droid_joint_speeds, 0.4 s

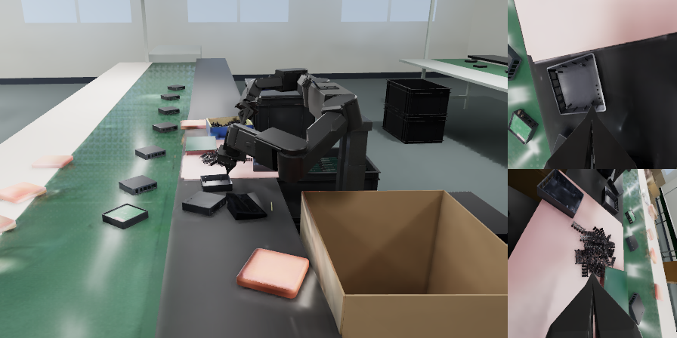R joints -81 89 81 -114 -18 53 -17, 318 -307 134, 31 71 -63, 80 16 58, 0. L joints 72 -49 -74 104 65 -46 -68, 409 164 71, 19 -30 -93, -96 13 -24, 0. Camera 475 1723 650, -10 -93 -34, -99 10 0

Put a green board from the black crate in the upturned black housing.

[0.08, 0.34, 0.12, -0.07, 0.21, -0.11, -0.32, 1.00, 0.06, 0.08, -0.08, -0.02, 0.19, 0.14, -0.20, 1.00]
